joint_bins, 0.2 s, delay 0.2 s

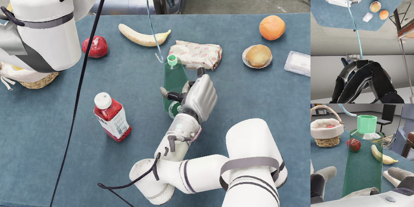R joints 59 -112 23 -88 -15 102 9, 483 -106 169, 68 70 -20, 72 -69 5, 80, tips -9 79 134, -21 147 148, -25 71 85, -41 83 72, -57 78 64. L joints -127 -57 -25 -75 -74 72 62, 483 -89 480, 21 -81 -54, 98 21 6, 25, tips 27 97 113, 54 118 137, 39 76 68, 54 84 58, 67 81 46. Camera -5 -202 885, 50 17 -85, 9 -99 -14

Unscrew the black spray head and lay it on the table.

128 128 128 128 128 128 128 211 128 128 128 128 128 128 128 128 128 128 128 128 128 128 128 133 131 132 111 133 129 132 0 128 128 128 128 128 128 128 128 128 128 128 128 128 128 128
